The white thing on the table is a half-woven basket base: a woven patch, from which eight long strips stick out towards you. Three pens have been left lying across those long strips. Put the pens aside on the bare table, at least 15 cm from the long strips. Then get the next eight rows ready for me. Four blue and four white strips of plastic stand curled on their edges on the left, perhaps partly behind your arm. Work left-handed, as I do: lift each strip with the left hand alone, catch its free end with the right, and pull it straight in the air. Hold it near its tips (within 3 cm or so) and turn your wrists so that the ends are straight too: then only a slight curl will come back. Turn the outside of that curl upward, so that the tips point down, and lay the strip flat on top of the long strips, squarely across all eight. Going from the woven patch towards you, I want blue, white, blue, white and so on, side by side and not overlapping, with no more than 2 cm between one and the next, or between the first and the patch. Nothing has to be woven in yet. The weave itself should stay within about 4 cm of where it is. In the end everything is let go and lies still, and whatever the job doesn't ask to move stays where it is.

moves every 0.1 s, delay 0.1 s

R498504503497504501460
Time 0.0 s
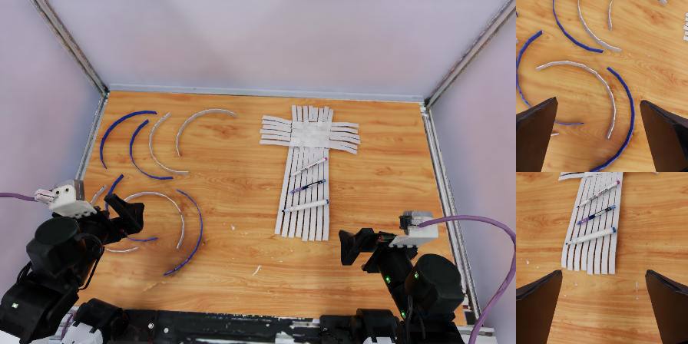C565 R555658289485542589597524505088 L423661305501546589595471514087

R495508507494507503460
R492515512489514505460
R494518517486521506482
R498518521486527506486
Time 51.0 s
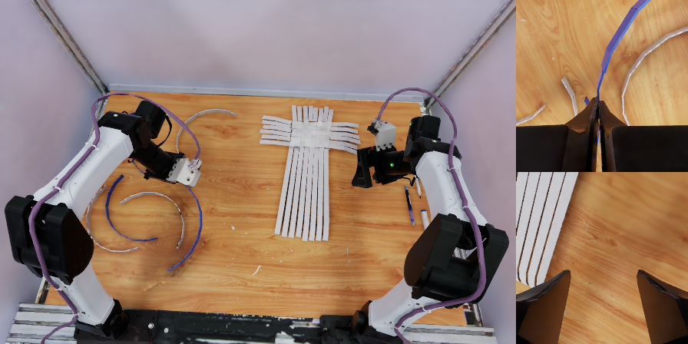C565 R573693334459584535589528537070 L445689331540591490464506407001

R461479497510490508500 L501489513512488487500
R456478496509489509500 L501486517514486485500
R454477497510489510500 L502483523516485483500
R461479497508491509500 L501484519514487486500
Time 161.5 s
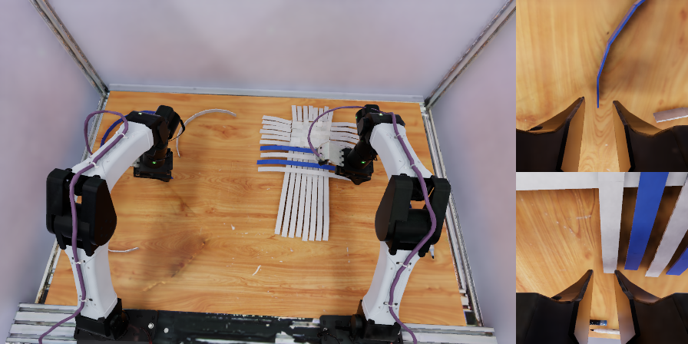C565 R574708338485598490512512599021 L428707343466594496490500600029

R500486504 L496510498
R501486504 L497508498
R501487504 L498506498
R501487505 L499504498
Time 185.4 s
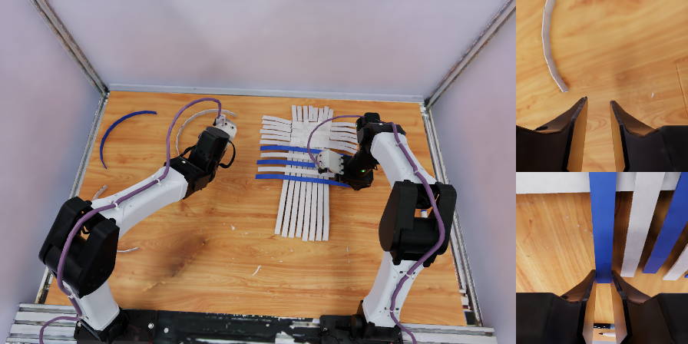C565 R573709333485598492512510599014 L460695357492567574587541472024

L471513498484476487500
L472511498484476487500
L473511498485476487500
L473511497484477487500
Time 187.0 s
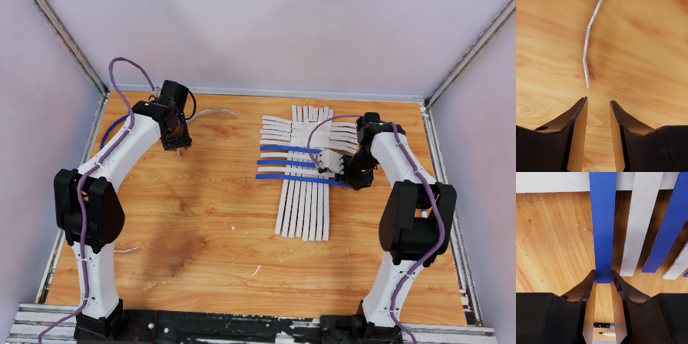C565 R573709333485598492512510599014 L440699366488592538597502526024

L487505492492492497500
L491505490493495498500
L495505489494497500500
L496504490495498500500
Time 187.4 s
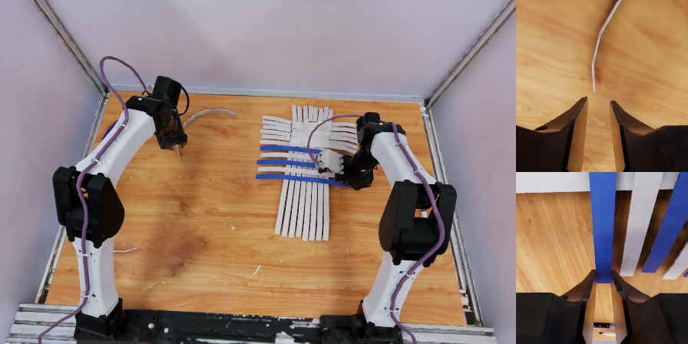C565 R573709333485598492512510599014 L438699366489593534595499532024

L495504492495498500500
L495504492495498500500
L495503493496498501500
L496503495497499501500
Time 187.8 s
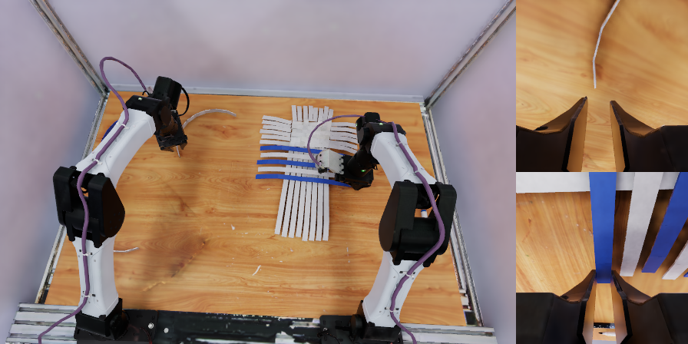C565 R573709333485598492512510599014 L438700364489594531595500533024

L496501498
L497500500
L498500501
hold
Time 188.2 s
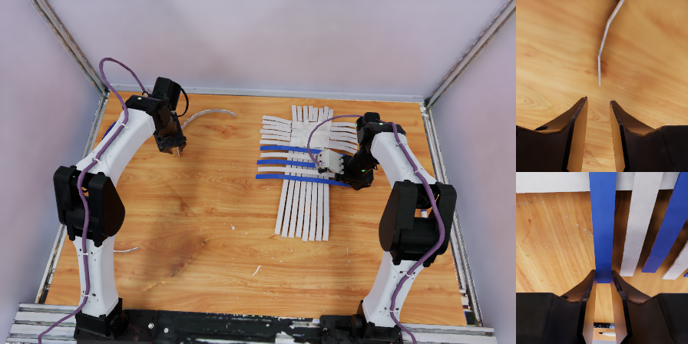C565 R573709333485598492512510599014 L437700364488595529594501533024

hold
hold
R499500500500500500514 L500501502501500500506
R499500500500500500507 L500503502501500500506
R500496500500500500506 L499510505501500500505
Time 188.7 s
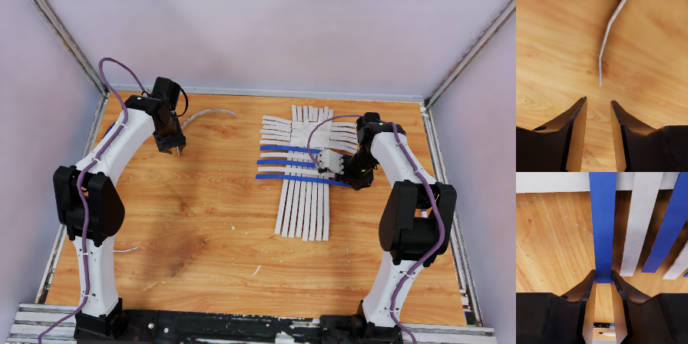C565 R573709333485598492512510599023 L437700364488595529594501533029

R500493500 L498516507
R500491500 L497521508
R500491499 L497522507
R500492498 L497519506
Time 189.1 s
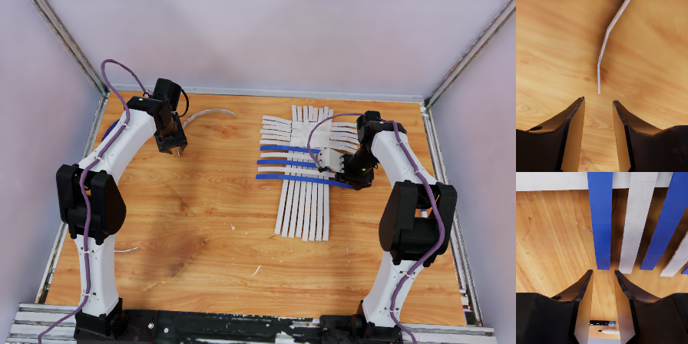C565 R573708334485599492512510599021 L436704366488595530594501534029

R500492498 L497517504
R500492499 L498516503
R500491500 L498516502
R500491500 L497517501
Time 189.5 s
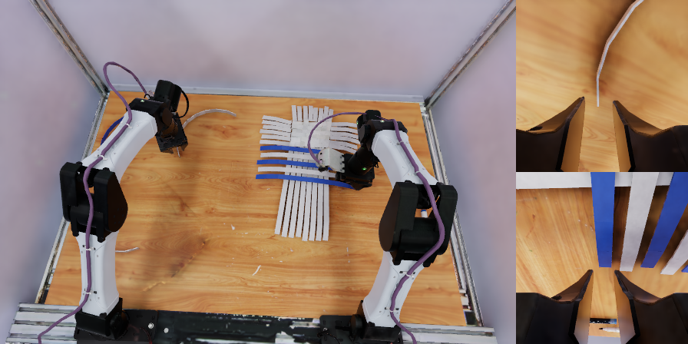C565 R573707333485598491512511599021 L436706367488594531594500534029

R500491499 L498516500
R500492499 L498514499
R500493500 L498511498
R499493500 L499510497
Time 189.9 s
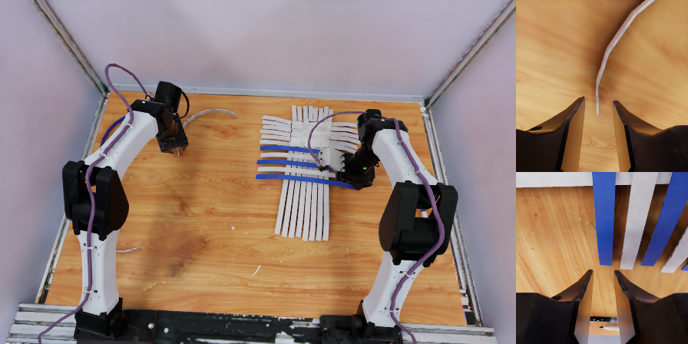C565 R573706333485598490512511599021 L436708368488594531594500535029

R499494501 L499509496
R500494500 L499509496
R500494500 L499508496
R500495501 L499504499
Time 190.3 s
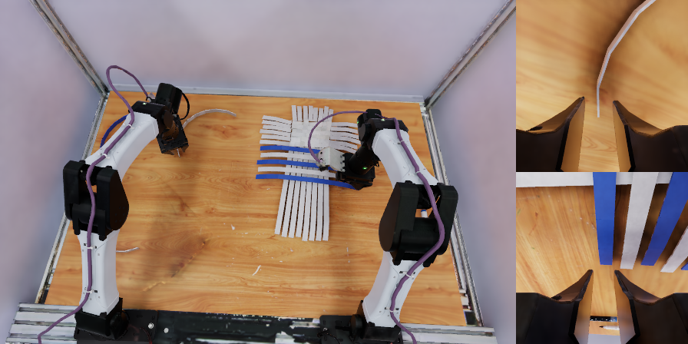C565 R573706333485598491512511599021 L435710367488595530594501534029

R500496501
hold
hold
hold
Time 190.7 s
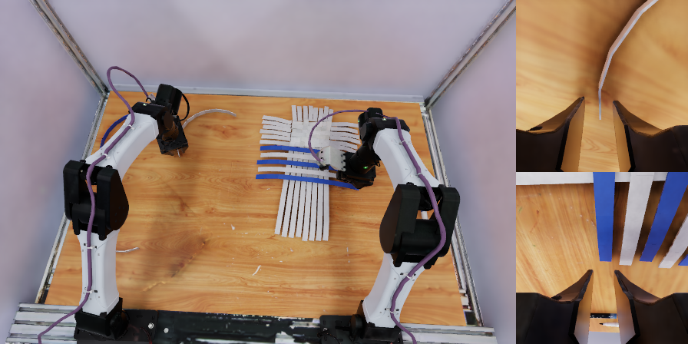C565 R573705333485598492512510599021 L435710368488594531594501534029

hold
R499493500500501500540 L501500499500499500470
R498485500500501501540 L501500499500499500470
R491479499500502504539 L501500499500499500481
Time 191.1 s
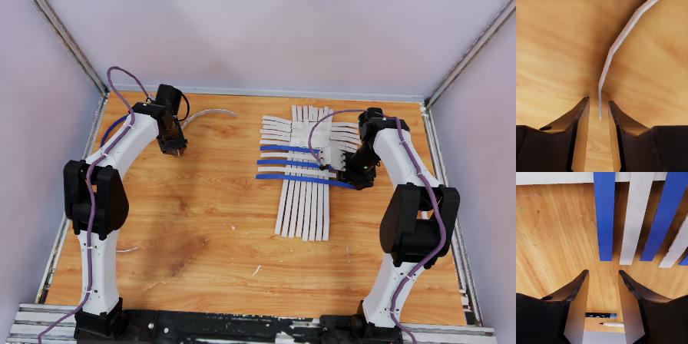C565 R573704333485598492512510599044 L435710368488594531594501534010

R484476497500503507511
R474482493500505512507
R465488491499506516500
R458494491499507518500 L500486498
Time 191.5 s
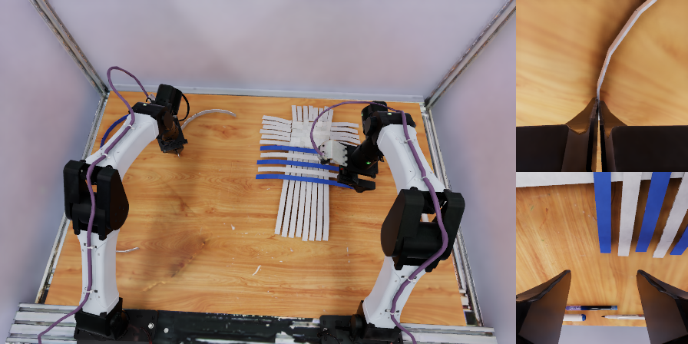C565 R571697334480598494514509599069 L435710368488594531594501534001

R454499490498507520500 L501473498
R452502488497507521500 L501458496502501500500
R452503489497508521500 L502444495505503500500
R463504492498506516500 L502449498506503500500
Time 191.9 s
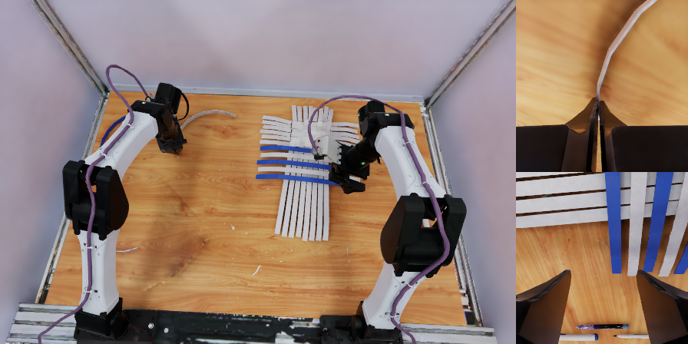C565 R561695331466594496519512598069 L435709366488595528594502534001

R463503494499506517500 L502449498513507501500
R461502495500506518500 L502453499518511501500
R457502494500507520500 L503461497522515502500
R453501494500507521500 L506465503527517502500
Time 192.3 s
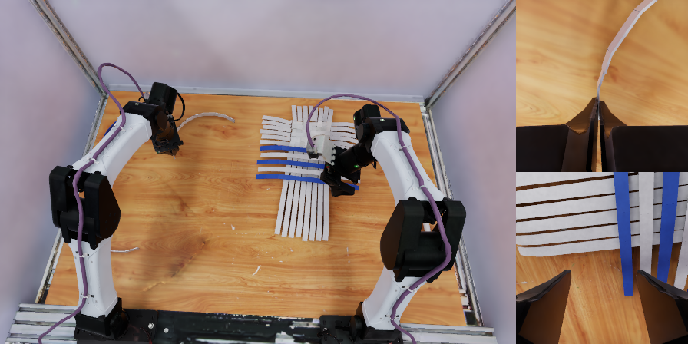C565 R551694329452588498524515596069 L433702361489594533596502528001

R452500495500507522500 L509467510531519502500
R452499496501508523500 L511468514533520502500
R452499497501508523500 L512467517535521502500
R452498497501508523500 L513465519536521501500
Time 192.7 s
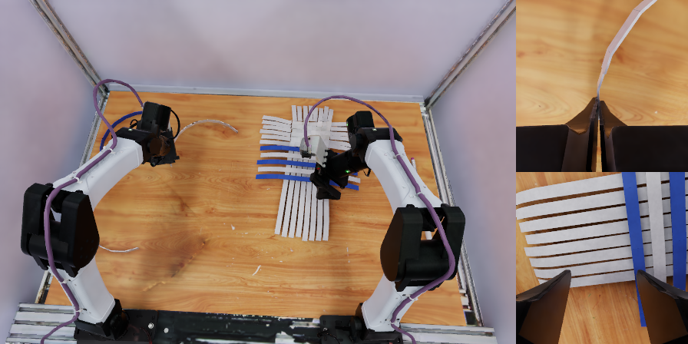C565 R540694327439579503528519594069 L433703356494586550599500513001

R452496499501507523500 L514463519536521501500
R452496499501507523500 L515461519536521501500
R452495499501507523500 L516459519536522501500
R453495499502507524500 L516459517536522501500
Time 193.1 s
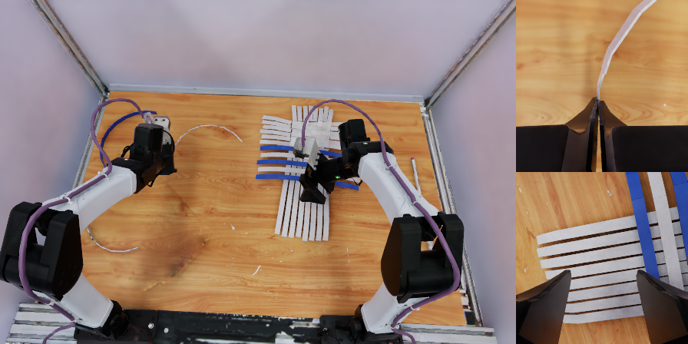C565 R530694326428569507531523592069 L433703354501575566600500498001

R453493500502507524500 L516458517537522500500
R453492500503507524500 L515457516537522500500
R453491501503507524500 L514456515537522500500
R453490501503506524500 L514454514538522500500
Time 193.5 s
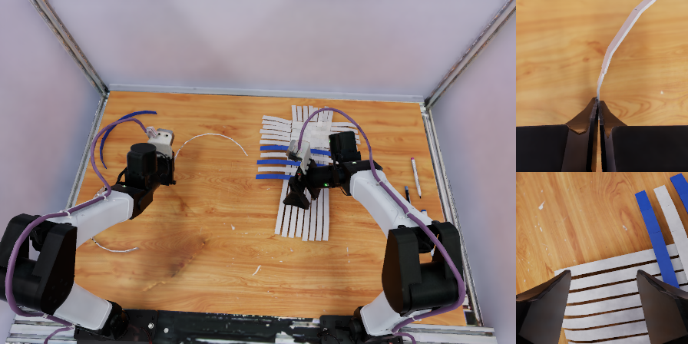C565 R517694324418555515535529589069 L436704351517559579597503477001

R454489503504506523500 L511452514539521500500
R454488505504505522500 L511451513539521501500
R455490506505504519500 L512452512538521501500
R457491508505503516500 L512456510535519501500
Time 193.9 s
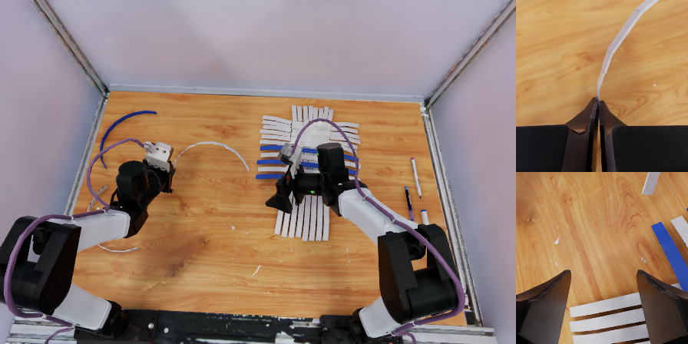C565 R506693324411541521537534587069 L437700350531539587592510463001

R464496507504502513500 L511464508530517501500
R472505507502502509500 L510468506525514501500
R479514506500502505500 L509468506523512501500
R483517505500502502500 L508470505520510501500
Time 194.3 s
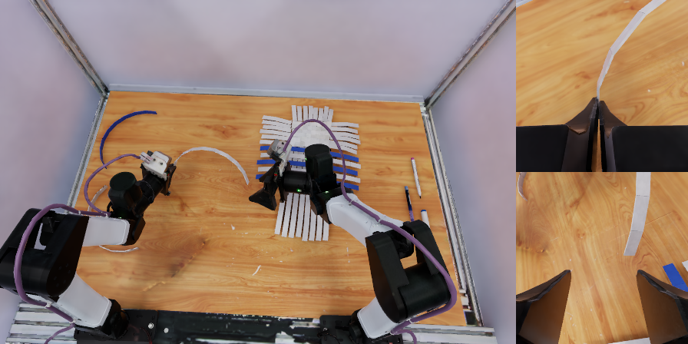C565 R497688326408531523534534588069 L439698350541525588588516455001

R485517503 L506473504518509501500
R487515504 L505477503515507501500
R487513505 L504479503514507501500
R488513506 L504481502513506501500
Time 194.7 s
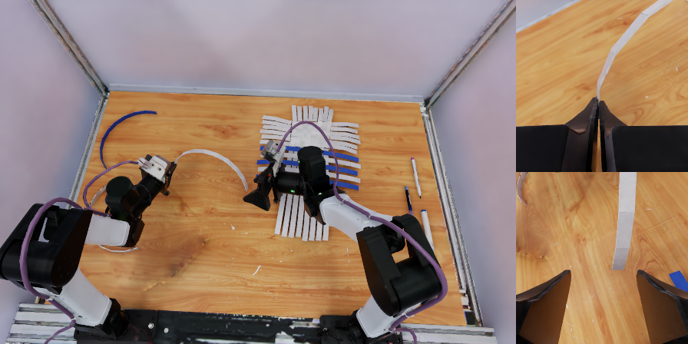C565 R493690326408531524534535587069 L440695350546517587585520451001

R487512507 L504482502513506501500
R488509507 L503483502511505501500
R490507508503501502500 L503482503510504501500
R493505507503500502500 L502482503509503501500
